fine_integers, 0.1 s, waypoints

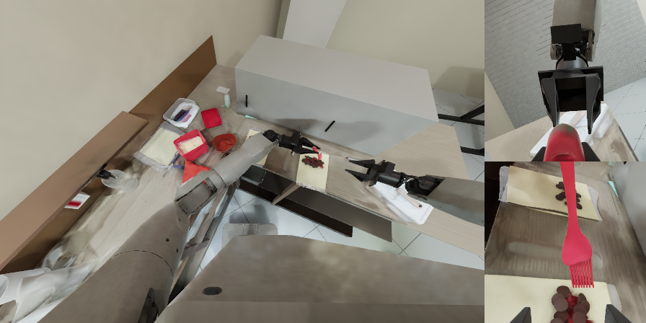R 401 -401 198, 52 79 -33, 85 -42 32, 39. L 455 -246 241, -47 -85 22, -84 35 -41, 18. Base. Camera 161 63 741, 43 1 -90, 1 -100 -1
40067,-40070,19826,-17965,-14276,-15529,3923,45503,-24628,24127,4520,-13887,12543,1774,0,0,0

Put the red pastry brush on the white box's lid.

40955,-37874,20375,-17649,-14356,-15720,3999,45174,-24850,23930,4534,-13902,12390,26,-101,46,0
